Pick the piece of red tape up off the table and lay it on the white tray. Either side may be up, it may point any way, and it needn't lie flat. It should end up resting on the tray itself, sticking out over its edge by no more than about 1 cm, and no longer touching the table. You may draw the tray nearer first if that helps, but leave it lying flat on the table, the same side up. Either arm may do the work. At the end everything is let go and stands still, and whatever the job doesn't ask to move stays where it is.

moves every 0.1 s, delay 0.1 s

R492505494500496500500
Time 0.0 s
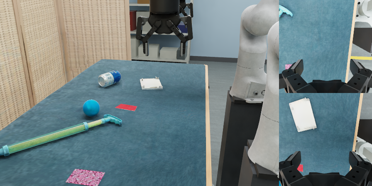C521 R541546550500600500599500484085e657461529 L519547426503600501599497485085e634460406

R485509488500491500500
R475516480500485500500
R468523474500481498500
R468526475499482497500
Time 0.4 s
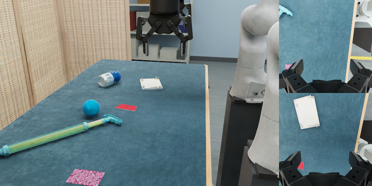C521 R537546547497600501600503491085e656460530 L519547426503600501599497485085e634460406

R465528474499481497493
R463528474499480497493
R465525476499481497494
R464525475498481497500
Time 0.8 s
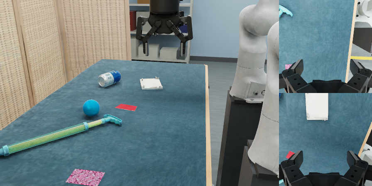C521 R529553539497600502600502509078e646456532 L519547426503600501599497485085e634460406

R463526474498480497500
R466525476498481497500
R465528474498481497494
R465530473498480497494
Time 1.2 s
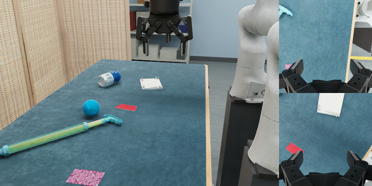C521 R520559533498600502596501527078e633454534 L519547426503600501599497485085e634460406

R467528475498481498500
R466530474498481498500
R465531474499480498500
R468530476499482498500
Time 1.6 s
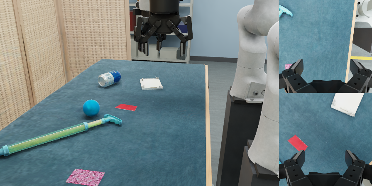C521 R511566526498600501589501545072e621453533 L519547426503600501599497485085e634460406

R468532476499481497495
R467535476499480497495
R469533478499481498500
R468536478499481498500
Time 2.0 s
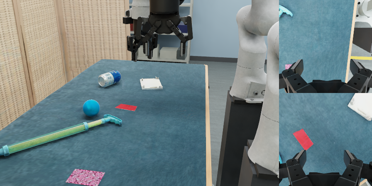C521 R503575518499600501579500562067e607455532 L519547426503600501599497485085e634460406

R469538478500480498500
R471536481500481498500
R472539481500480499500
R471542483500479499500
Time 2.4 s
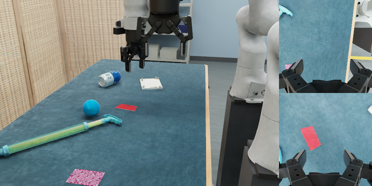C521 R496583513500600500568501573067e596457531 L519547426503600501599497485085e634460406

R474540485501481499500
R476544487501480499500
R478544488501480499500
R480543489501481499500
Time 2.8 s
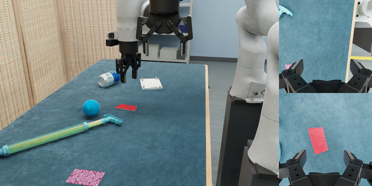C521 R490594508500600499552501585067e584463529 L519547426503600501599497485085e634460406

R484533492501486499500
R487529495501489500500
R490525497501491500500
R492523498501492500500
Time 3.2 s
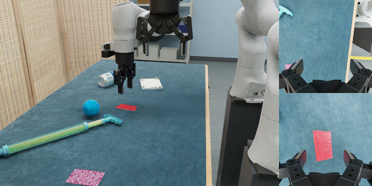C521 R487602506500600499544500590067e577467528 L519547426503600501599497485085e634460406

R494522498501493500500
R494520498501494500500
R494519498501495500500
R494518499501495500500
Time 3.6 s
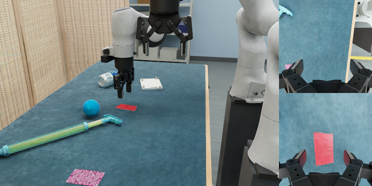C521 R487607505500600499540500592067e574469528 L519547426503600501599497485085e634460406

R494517499501495500500
R494517499501494500500
R495515499501495500500
R495512499501496500500
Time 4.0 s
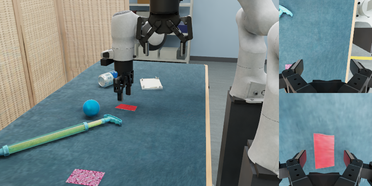C521 R486609505500600500538500592067e572471528 L519547426503600501599497485085e634460406

R496509499501496500500
R496508499501496500500
R496507499501497500500
R496507499501497500500
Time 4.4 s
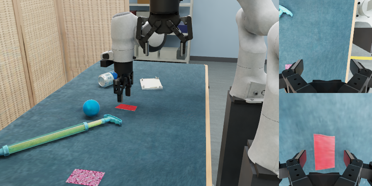C521 R486610505500600500538500593067e571471528 L519547426503600501599497485085e634460406

R497507499
R497506500
R498503500
hold
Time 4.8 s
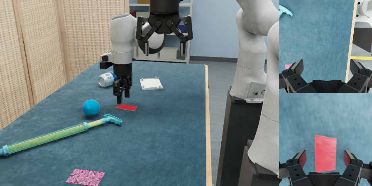C521 R485612505500600500535500594067e570472527 L519547426503600501599497485085e634460406

hold
R500498501
R501498502
R502498502
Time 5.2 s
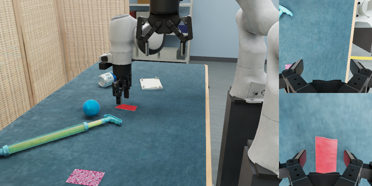C521 R485612505500600500535499594067e569473527 L519547426503600501599497485085e634460406

R502499502
R502499501
R502499501
R502499501
R502499501
R502499501
R502499500
R502499500
R502499500
R502499500
R502499500
R502499500
R501503501500500499491
R501507502500500499491
R500509502500500500493
R499511502
R498513500
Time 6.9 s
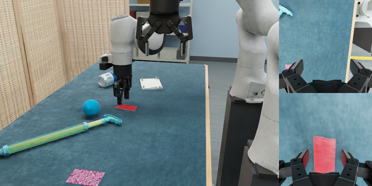C521 R485613506501600501535499594058e569473527 L519547426503600501599497485085e634460406

R497515499
R496517498
R495516498
R495513498
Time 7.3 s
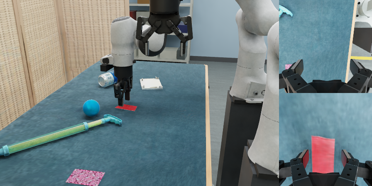C521 R486615506501600501535499594058e569474527 L519547426503600501599497485085e634460406

R494511498
R494508498
R494507498
R494507498
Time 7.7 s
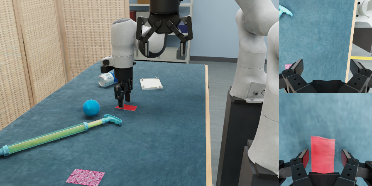C521 R486616506501600501535499594058e568474527 L519547426503600501599497485085e634460406

R494507499
R495506499
R495504499
R496501499
